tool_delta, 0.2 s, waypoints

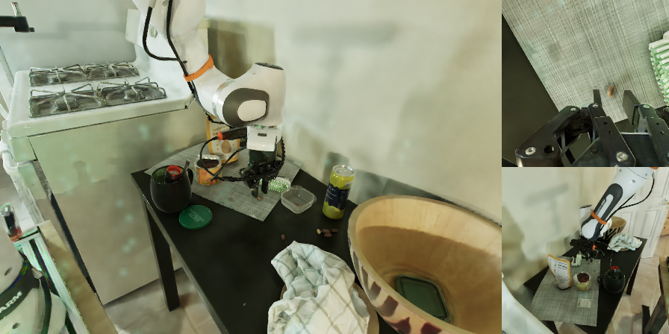R 43 470 620, -1 100 -2, 81 3 59, 31. Camera 505, 2 53 85, 100 -4 0

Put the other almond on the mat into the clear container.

R500504515498501503501
